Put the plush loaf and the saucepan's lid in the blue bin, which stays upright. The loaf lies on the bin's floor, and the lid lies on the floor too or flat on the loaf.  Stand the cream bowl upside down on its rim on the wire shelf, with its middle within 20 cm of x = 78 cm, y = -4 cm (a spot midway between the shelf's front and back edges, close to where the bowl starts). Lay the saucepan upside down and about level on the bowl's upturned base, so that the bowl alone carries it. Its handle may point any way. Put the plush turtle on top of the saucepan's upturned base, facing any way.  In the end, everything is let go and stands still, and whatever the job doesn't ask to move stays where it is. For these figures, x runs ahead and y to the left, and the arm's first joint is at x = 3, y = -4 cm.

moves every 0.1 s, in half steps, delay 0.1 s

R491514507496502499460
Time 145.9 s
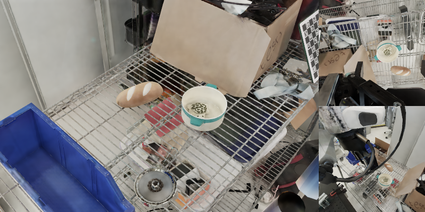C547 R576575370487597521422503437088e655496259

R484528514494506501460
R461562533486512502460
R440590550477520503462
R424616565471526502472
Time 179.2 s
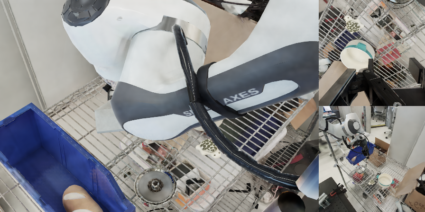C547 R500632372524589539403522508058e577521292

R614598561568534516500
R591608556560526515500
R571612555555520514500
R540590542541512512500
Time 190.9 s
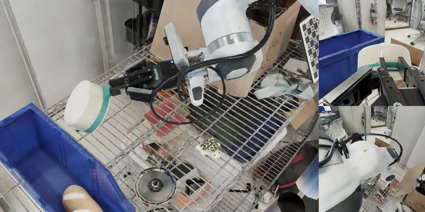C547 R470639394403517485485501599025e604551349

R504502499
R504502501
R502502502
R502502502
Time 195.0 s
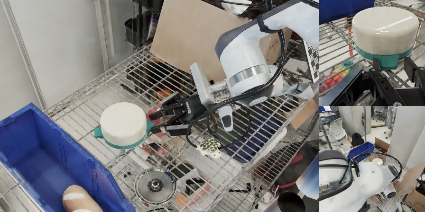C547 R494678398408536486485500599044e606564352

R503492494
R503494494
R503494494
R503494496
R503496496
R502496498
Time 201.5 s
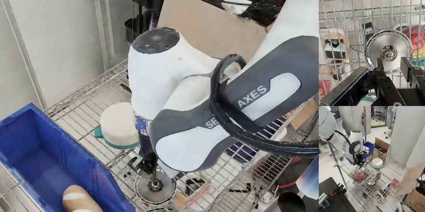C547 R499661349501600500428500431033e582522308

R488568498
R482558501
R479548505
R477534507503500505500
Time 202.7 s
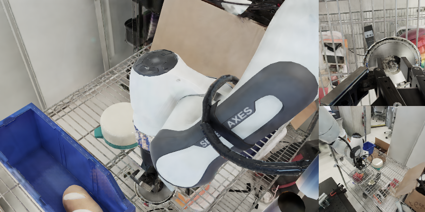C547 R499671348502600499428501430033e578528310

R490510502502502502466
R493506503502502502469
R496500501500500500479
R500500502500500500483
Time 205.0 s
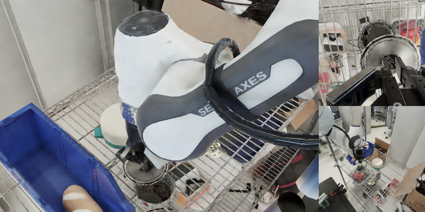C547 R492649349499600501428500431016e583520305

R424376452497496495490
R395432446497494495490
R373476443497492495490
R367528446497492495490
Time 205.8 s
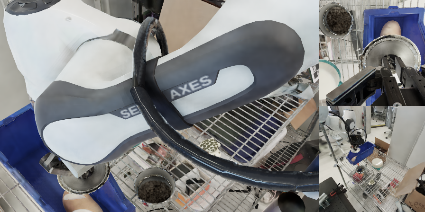C547 R463638334499600501432500427016e573530301

R470510500
R484490502
R492482499
R496482497
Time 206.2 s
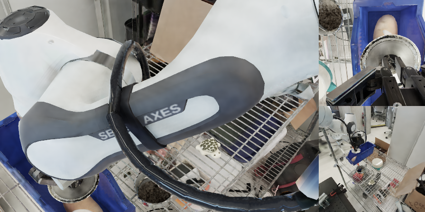C547 R459643334499600501432500427016e568537301

R499488496
R499492494
R499498494
R499502496
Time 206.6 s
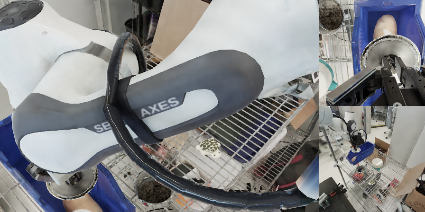C547 R458641334500600501432501427016e568538301

R498504498
hold
hold
hold
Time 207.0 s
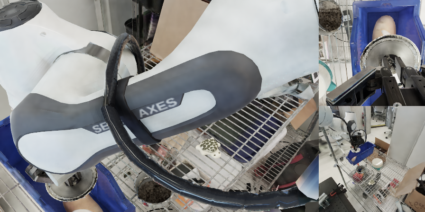C547 R458641334501600500432500427016e568538302

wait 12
R502504498
R502510498
R502530498
R502548498
R502572498
R498588500
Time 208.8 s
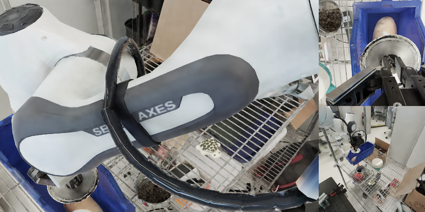C547 R459644334502600499432501426016e568540302

R493592503
R491592503
R489578504503500505490
R487566506503500507490
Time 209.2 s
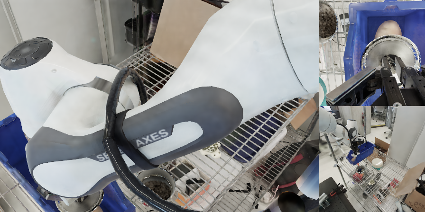C547 R460656333503600498432501426016e565545303

R487548508503500507490
R484534510503500505490
R486522510503500505490
R484516510503500505490
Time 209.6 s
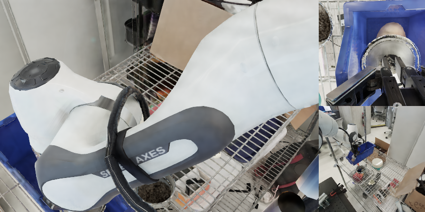C547 R460664332503600498432500426016e564548303

R484512510505500505490
R484510510505500505490
R486508510505500505490
R486508510505500505490
R486508510505500505490
R486508510505500505490
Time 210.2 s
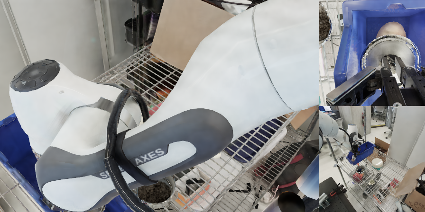C547 R460664333502600498432500426016e564549303

R489508508503500505514
R493508507504500503507
R495504505502500500507
hold
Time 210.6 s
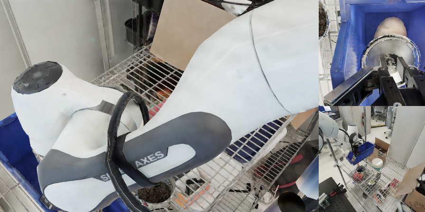C547 R458665334500600499432500426023e564550303

hold
hold
hold
R504500499
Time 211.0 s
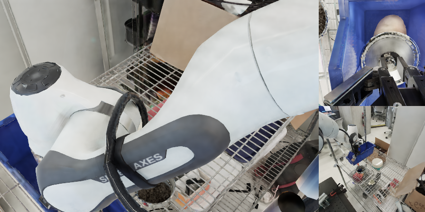C547 R458665334500600500432500426023e563550303

R504500499
R504500499
R504500499
R504500499
R504500499
R504498499
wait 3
R500486500
R500472500
R502440500
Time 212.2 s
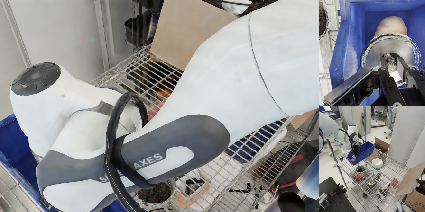C547 R458665334501600500432500426023e564550303

R502410498
R510382501498502502500
R516366502496506501500
R542364516485520504500
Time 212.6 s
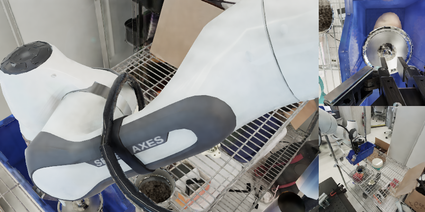C547 R457654335500600500432500426023e565545303

R565370528477534507500
R593386542462550511522
R612398551452562511522
R627426555442570508519
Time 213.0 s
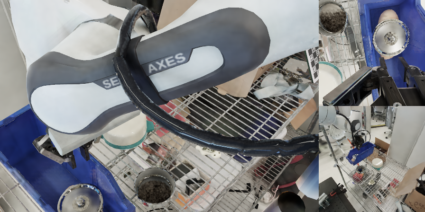C547 R462635343496600492421492439030e573534306

R633448556439576505510
R633470554433578502500
R628484553432578498500
R618504550432574494500
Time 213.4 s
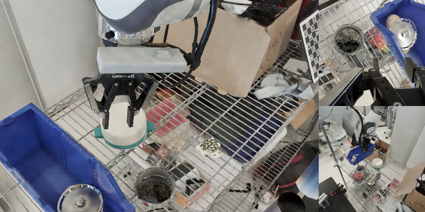C547 R482628357486593466405478477045e585525317

R606518550435568490500
R585554541443558489500
R567588538449550488500
R552620534453544489500
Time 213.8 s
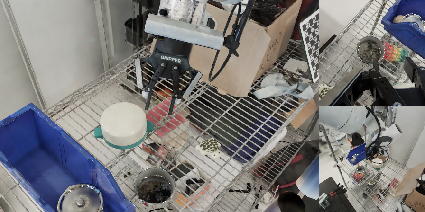C547 R501632368477581446403482515045e593527327

R542638532455538489500
R526634530461534490500
R512624526465530491500
R493590517475524494500
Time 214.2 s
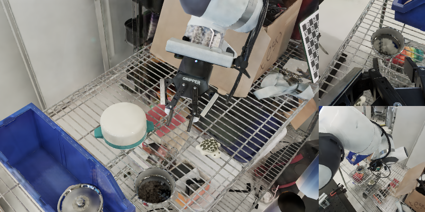C547 R511652372473570434406495533045e594539337

R480560509482518497500
R475524506488514500500
R473500504494510501500
R477488505496508501500
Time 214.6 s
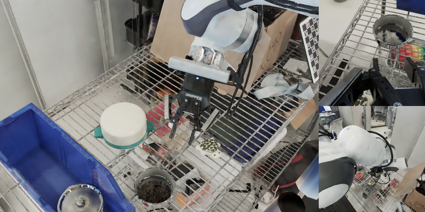C547 R512664372471566431408500539045e594550342

R479486505496508501500
R482490501496508501500
R484494502496508501500
R486498500496506501500
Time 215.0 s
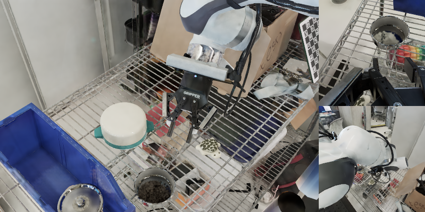C547 R511662373470565431408500540045e593550342

R490500501
R494502499
hold
hold
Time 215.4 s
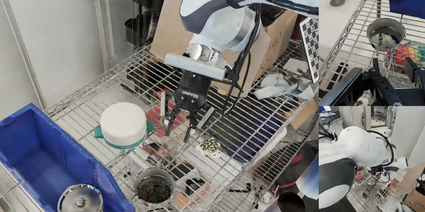C547 R510662373468564430409501542045e593551342

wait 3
R498506502
R495516503
R492536501500498500500
R488554498
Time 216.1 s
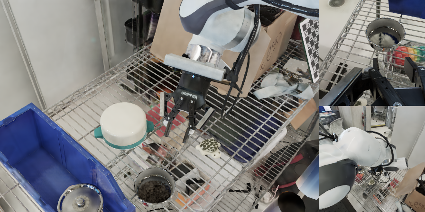C547 R509663373468564430409500542045e593552343

R489562492
R489564492
R491554495
R492542501
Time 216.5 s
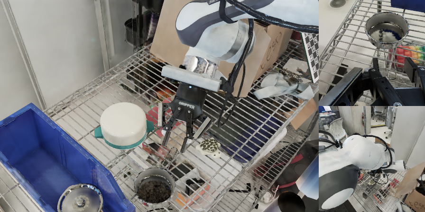C547 R508671371469563429409502542045e592558343

R493528507506498503500
R493518509508498503500
R495512509508498503500
R497510510508498503500
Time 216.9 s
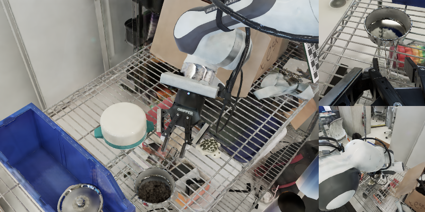C547 R507674370469562428409502541045e591561343

R497510508508498501500
R499510508508498501500
R499510506506498501500
R502508502
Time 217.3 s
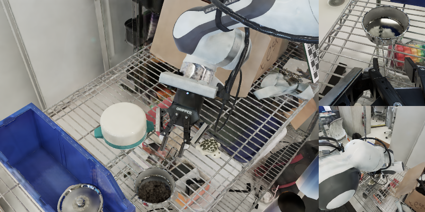C547 R507674371468563429409501542045e591562343

R504506501
R506504501
R506502501502498500460
R506502499500498500460
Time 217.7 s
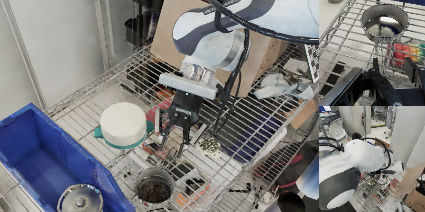C547 R506675371468564430409500541043e590562343

R504500499500500500460
R504500499500500500467
R504498499500500500476
R504498499500500500482
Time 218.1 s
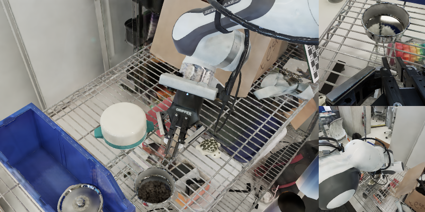C547 R507676371469564430409500541018e590562343

R504498499500500500482
R504498499500500500482
hold
hold
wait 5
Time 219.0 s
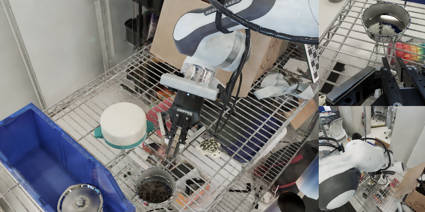C547 R507676371469564430409500541017e591562343

hold
hold
hold
hold
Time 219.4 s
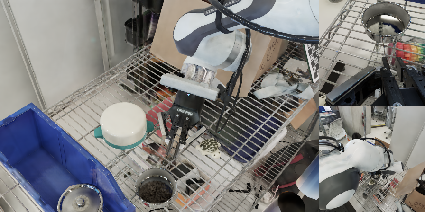C547 R507676371469564430409500541017e591561343

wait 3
R499486504
R501474508
R505442519502500502490
R510414528503502507490
R506384529511504522490
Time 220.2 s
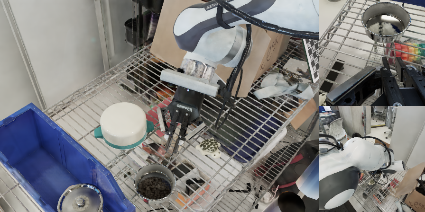C547 R507672373468565431409498541017e592558343

R500364526521506535490
R489354519532510553490
R482350510539512564490
R481360503546512570490
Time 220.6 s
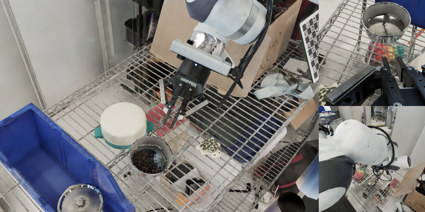C547 R504654381454566441412475541017e598543341

R486372502552510572490
R485408504560506574490
R484440510566502574490
R479470517574496572490
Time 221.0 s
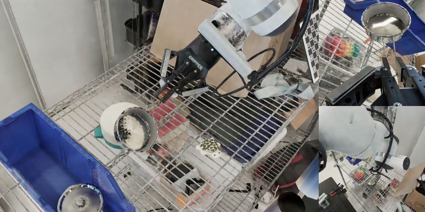C547 R499635383428556460432433530017e607526336

R476490523575496566490
R478498525559498551490
R471498534567494550490
R462498541576492550490
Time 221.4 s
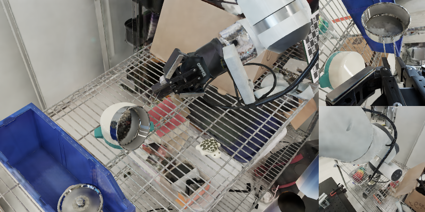C547 R497632383414543474456410498017e613524337

R462498541563494542490
R459498544573492541490
R452496551587490543490
R445484559602486546490
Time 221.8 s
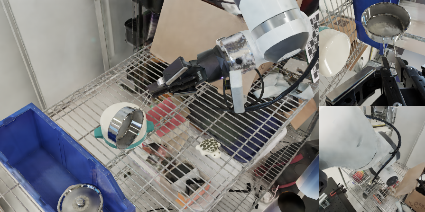C547 R494632385408533480476411461017e614527340

R442476562609484544490
R442464562611480539490
R442454562614478537490
R447462557606478532490
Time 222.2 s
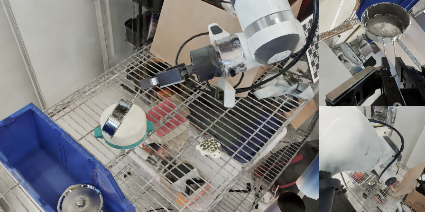C547 R489630389405526484499444417017e613530342

R450476549599478529490
R460498539574484521490
R469518532554488516490
R477522529531494511490
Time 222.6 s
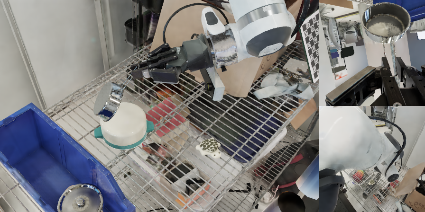C547 R484625392404523485513489401017e612532343

R484520528517496509490
R486512528507498507490
R486506526505500507490
R484502524503500507490
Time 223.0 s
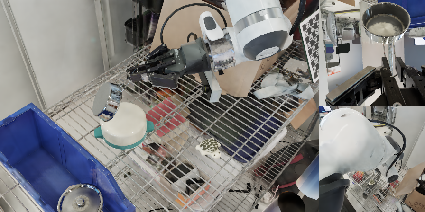C547 R483628393404523485515498401017e611534344

R485502522503500505490
R487502520
R489502517
R495500509
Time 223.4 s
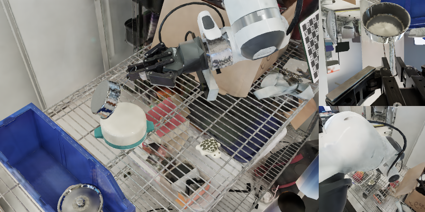C547 R482628395404522485516500401017e610535344

R497500506
hold
hold
R502496498
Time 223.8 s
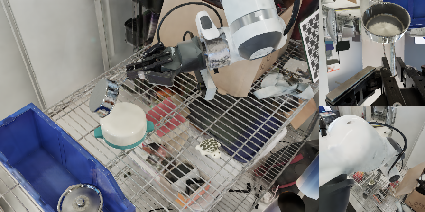C547 R481628396403521485516500401017e609537345

R502498498
R502498498
R502498498
R502498498
R502498498
R502498498
R502498498
R502498498
R502498498
R502498498
R502498498
R502498498
R502506498
R502514498
R510532499
R518550503
R531562507501500496490
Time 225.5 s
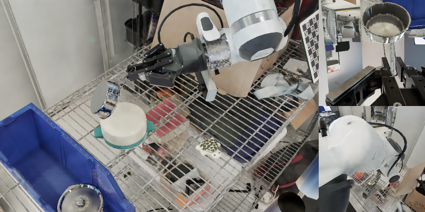C547 R482630396404522485516500401017e609537345

R541568508
R549572509501500494490
R553570510501498494490
R551580508501498492490
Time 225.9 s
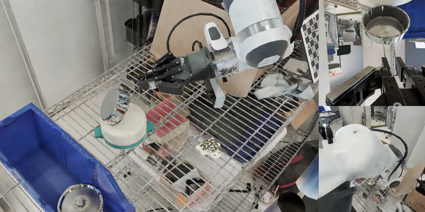C547 R488638397404524486515499401017e610539346

R550588503503498490490
R542596500504496488490
R537602497504494488490
R529602496502494488490
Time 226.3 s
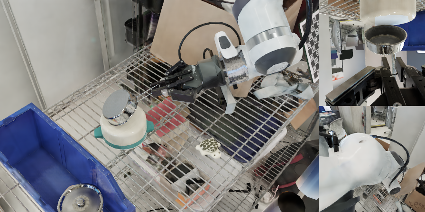C547 R496647399405528487513499401018e612541348

R521600497502496488490
R510588499503496490490
R502578502503496490490
R497566504505496491490
